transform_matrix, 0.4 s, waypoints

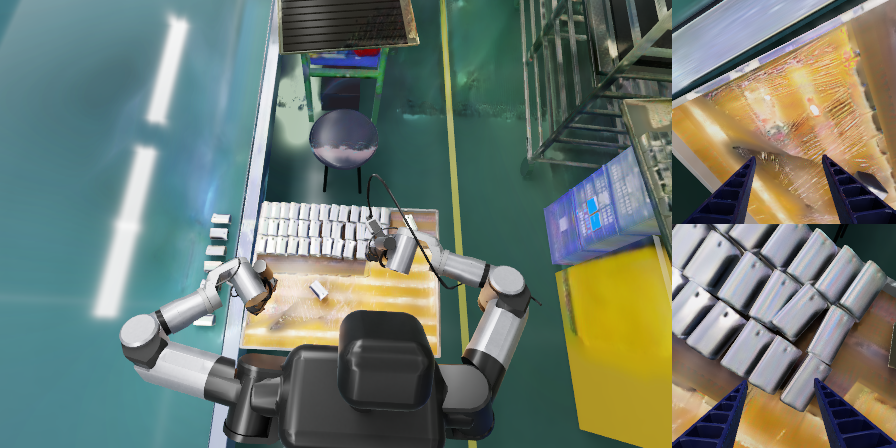R 435 -72 84, 34 21 -92, 53 -85 0, 62. L 242 288 84, 0 0 -100, 90 -43 0, 62. Camera 68 48 1319, 34 2 -94, 4 -100 -1
right matrix: 0.775 0.532 0.341 0.435 0.489 -0.847 0.210 -0.072 0.401 0.004 -0.916 0.084; gripper: 0.062
left matrix: 0.433 0.902 -0.003 0.242 0.902 -0.433 0.002 0.288 0.001 -0.003 -1.000 0.084; gripper: 0.062

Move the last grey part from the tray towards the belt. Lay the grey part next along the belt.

right matrix: 0.789 0.508 0.345 0.451 0.464 -0.861 0.207 -0.096 0.403 -0.003 -0.915 0.084; gripper: 0.063
left matrix: 0.438 0.899 -0.003 0.248 0.899 -0.438 0.001 0.263 -0.001 -0.003 -1.000 0.084
